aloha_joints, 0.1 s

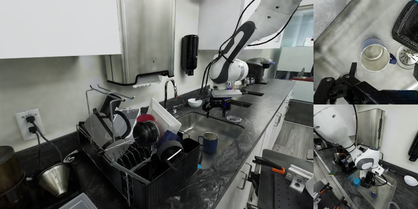R joints -36 19 2 -132 -2 150 21, 432 -289 99, -2 0 -100, 82 58 -2, 88. Camera 241 564 472, 54 -77 -34, -82 -57 -1
[-0.620, 0.332, 0.028, -2.312, -0.031, 2.612, 0.363, 1.00]

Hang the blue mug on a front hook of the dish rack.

[-0.705, 0.476, 0.006, -2.238, 0.003, 2.707, 0.402, 1.00]
